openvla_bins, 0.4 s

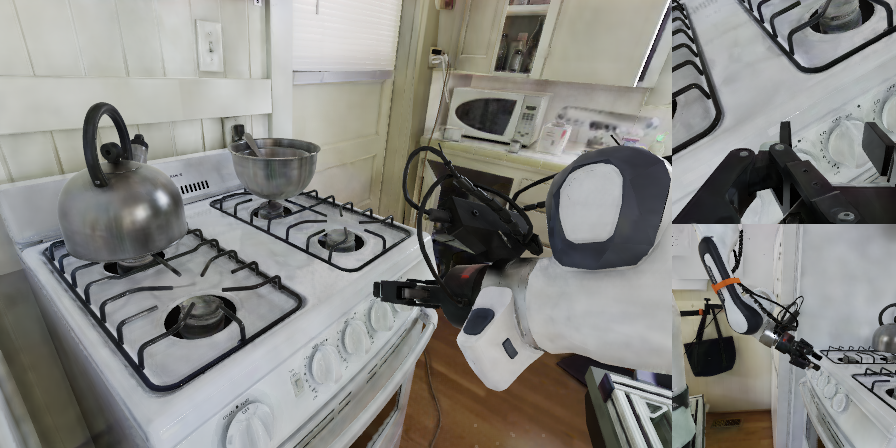R 86 98 507, -53 10 84, 84 14 52, 55. Camera 330, 4 -90 -42

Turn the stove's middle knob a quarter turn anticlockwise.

129 157 124 154 105 97 162
